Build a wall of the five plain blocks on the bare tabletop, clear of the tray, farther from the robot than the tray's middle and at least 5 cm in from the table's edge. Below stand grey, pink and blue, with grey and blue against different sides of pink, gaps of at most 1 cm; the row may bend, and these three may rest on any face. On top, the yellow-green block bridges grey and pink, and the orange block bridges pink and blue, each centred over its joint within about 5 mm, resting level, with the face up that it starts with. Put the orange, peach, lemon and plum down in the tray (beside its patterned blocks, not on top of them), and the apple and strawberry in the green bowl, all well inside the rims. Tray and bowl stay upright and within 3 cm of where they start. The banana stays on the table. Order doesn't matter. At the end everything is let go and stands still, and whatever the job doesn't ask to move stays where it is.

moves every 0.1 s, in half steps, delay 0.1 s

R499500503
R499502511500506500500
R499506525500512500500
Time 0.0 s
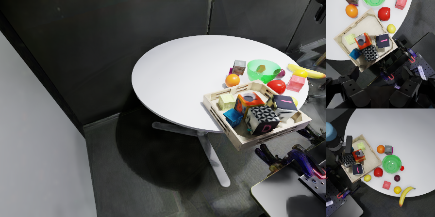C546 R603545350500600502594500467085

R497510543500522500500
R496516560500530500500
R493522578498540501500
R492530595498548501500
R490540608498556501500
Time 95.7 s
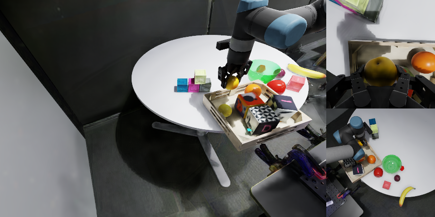C546 R562613382500600501595499532056

R501678497
R503644495
R502598493
R503556495
R503530495
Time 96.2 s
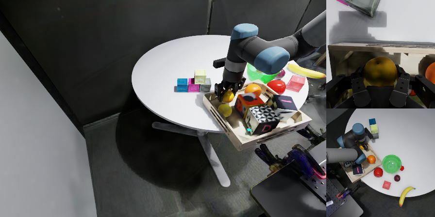C546 R562634383500600501595499532056

R501516497
R501504497
R502496499
R502492499
R502492499
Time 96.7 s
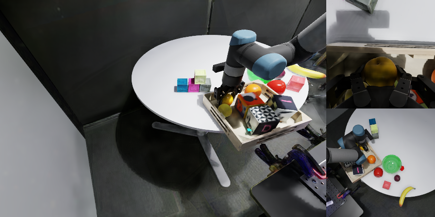C546 R562636382500600500595500532056

R502492499
R502492499
R502492499
R502492499
R502492499
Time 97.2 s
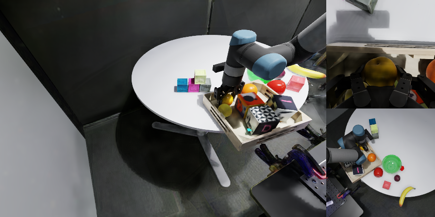C546 R562636382500600500595500532056

R502492499
R502488499498500501517
R502486499498500501517
R502486499498500501517
R502486499500500500517
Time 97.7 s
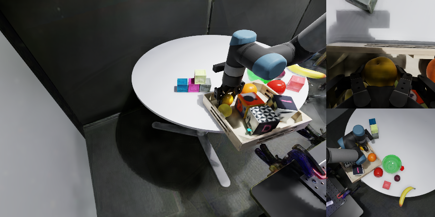C546 R562636382500600500595500532056

R500486500500500500517
R500484500500500500506
R499486503
R499486503
R499490503
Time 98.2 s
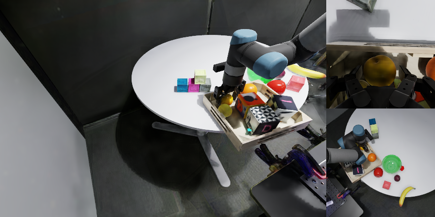C546 R563635382500600499595500532073

R499494504
R499498504
hold
hold
R499478503
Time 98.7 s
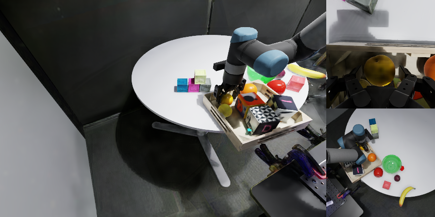C546 R563634382500600500595500532073

R499426503
R498372501
R499356498
R501384496
R501422496
R501458496
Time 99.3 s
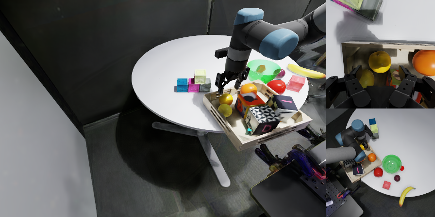C546 R562617383500600500595500532073

R501480497
R499490498
R499496498
hold
hold
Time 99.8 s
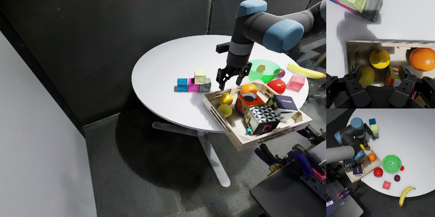C546 R563614382500600500595500532073

R513502515500508500500
R552502559496530501500
R612504618492564502500
R689508678487600504500
R669510655489590504500
R733512679485612505500
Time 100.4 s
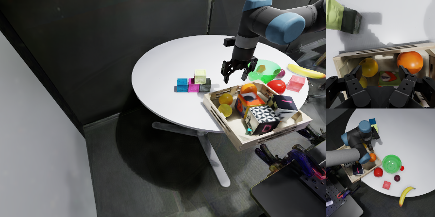C546 R577614397499600497600502505073

R683512630487586504500
R746514644485606507500
R691512604487582506500
R751514613485600507500
R694514580489576504500
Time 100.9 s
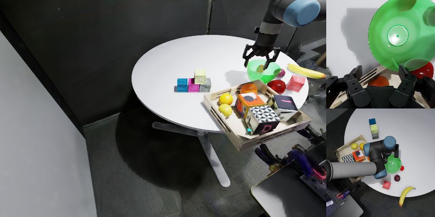C546 R612614420493599492588503452073

R738516579487590504500
R745516566485590505500
R697516548489572505500
R663514533491560505500
R604512518493538504500
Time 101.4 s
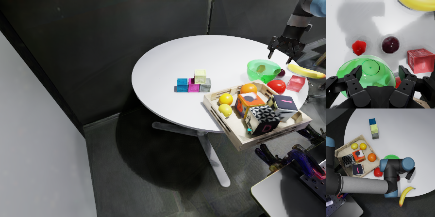C546 R641615429487599491564501423073

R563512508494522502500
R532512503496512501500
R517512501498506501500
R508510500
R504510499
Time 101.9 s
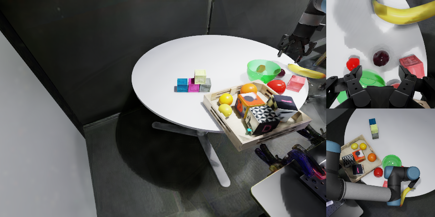C546 R649615430486599491556500417073

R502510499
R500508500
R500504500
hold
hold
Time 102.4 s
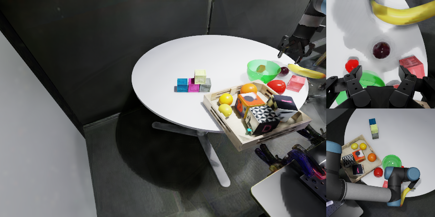C546 R649617430486598490555500417073

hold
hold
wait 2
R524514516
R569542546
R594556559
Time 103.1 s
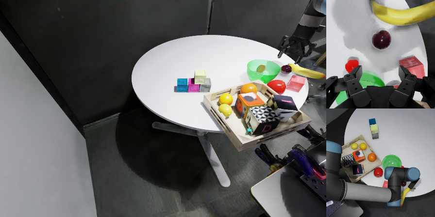C546 R650617431486598491555500417073

R584550554
R562538537
R538522520
R520512511
R510506505
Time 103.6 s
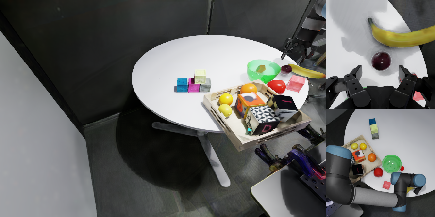C546 R660623437485598491555500417073

R507504502
R504502501
hold
hold
hold
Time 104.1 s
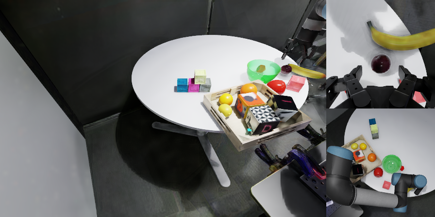C546 R661624438486599490555500417073

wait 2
R493526498
R486574494
R482600489
R482590489
R485566492
R487538493
R491520497
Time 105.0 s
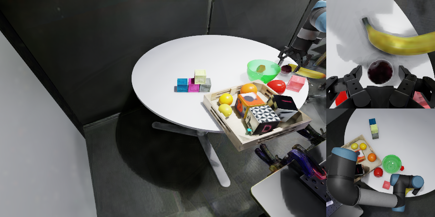C546 R660635437486599491555500417073

R491512499
R493506498
R494504500
R496502499
hold
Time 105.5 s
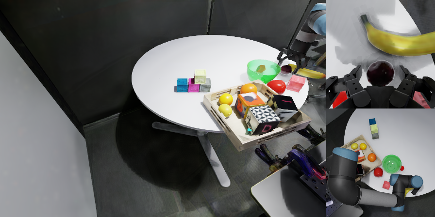C546 R659637436486599490555500417073

hold
hold
hold
hold
R500498500500500500460
R500496500500500500460
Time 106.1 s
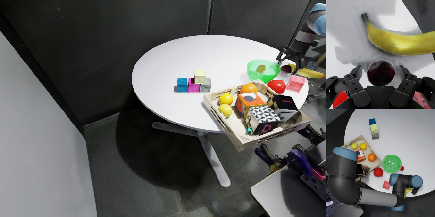C546 R659637436486598490556500417073

R500496500500500500460
R500496500
R500496500500500500460
R501496502500500500460
R501496502500500500460
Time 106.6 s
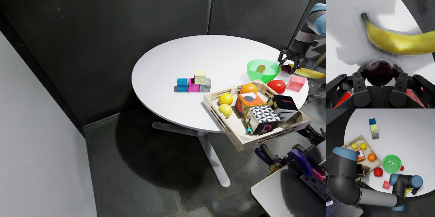C546 R659637436485598490556500417051

R501496502500500500460
R501496502
R501496502
R501496502
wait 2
R503450503
R503360503
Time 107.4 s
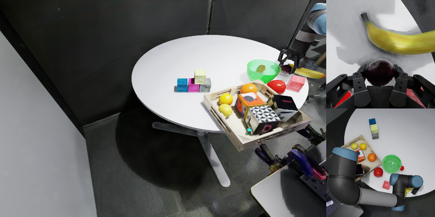C546 R659636436485598490556500417051

R500314500
R499336498
R499382496
R499432496
R499468498
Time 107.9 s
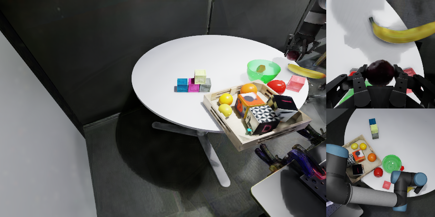C546 R659613436486598490556500417051

R500488500
hold
R501510502
R501514502
R500514500
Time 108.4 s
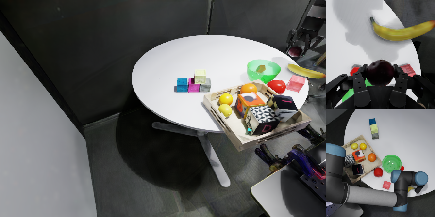C546 R659611436486598490556500417051

R500514500
R499512498
R499510498
R499508496
R499504498
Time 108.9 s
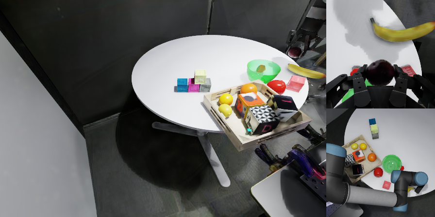C546 R659612437486599491556500417051

hold
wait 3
R491496497
R465494490500504500490
R426490479501508497490
R377484463501514497490
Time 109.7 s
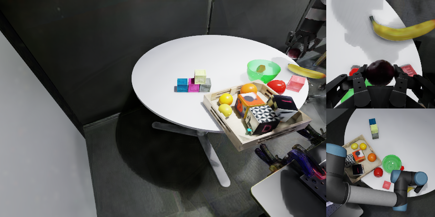C546 R657613435485598490555500416051

R329478442503518495490
R288474417503524495490
R256472387505528494490
R305478405503522497490
R293478380503526497490
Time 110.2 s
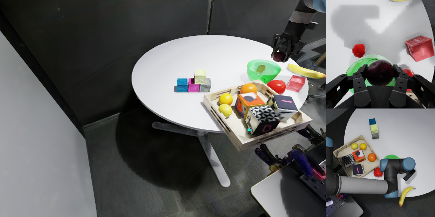C546 R625611423487599492544499410051

R284480351504528499490
R330484377504522499490
R315486344504526499490
R312490318504528499490
R351492349504524499490
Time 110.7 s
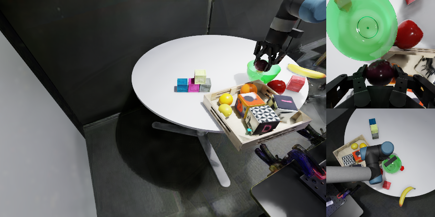C546 R599609404487599494533499406051

R346494322503526501490
R354498300503528503490
R357502276503530503490
R391502318503524503490
R405504316501522504490
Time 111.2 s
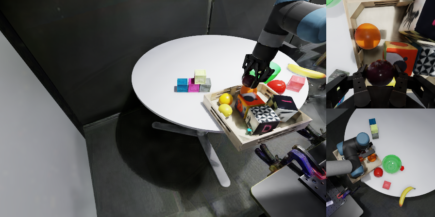C546 R575610372485599497518500402051

R422506323501522504490
R432508328501520504490
R446508347501518504490
R461506382501514504490
R476502424501510502490
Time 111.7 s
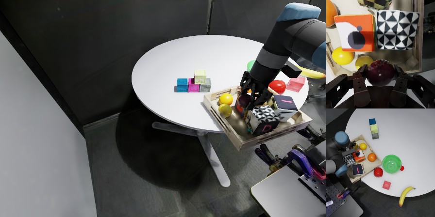C546 R566612348483599498508499400051

R486498456
R493496479
R495496491
R497496497
R498496501
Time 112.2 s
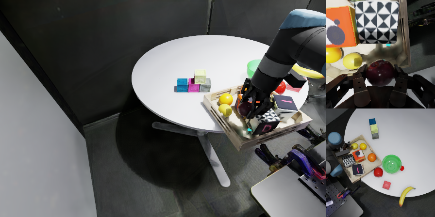C546 R564612344483599498506499400051

R498496501
hold
hold
hold
hold
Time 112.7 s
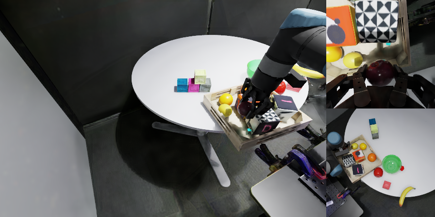C546 R564611344483599499506500400051

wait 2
R501516502
R500552506
R499598509
R500636506
R501652497
R504636492
R505598490
